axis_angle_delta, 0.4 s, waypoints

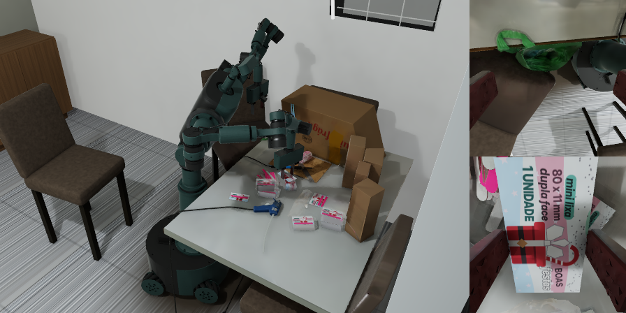R 545 -31 56, 0 0 -100, 72 69 0, 49. L 349 308 219, 2 -2 -100, -45 -89 1, 78. Base. Head -8 63. Camera 578 -1673 1271, -14 81 -56, 98 18 0

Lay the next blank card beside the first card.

right position: -8.1 1.5 3.9; rotation: 0.00 0.06 1.00 10.9; gripper: 4.6
left position: 0.0 0.0 0.0; rotation: 0.74 0.55 0.39 0.1; gripper: 7.8
base: 0.0 0.0 0.0
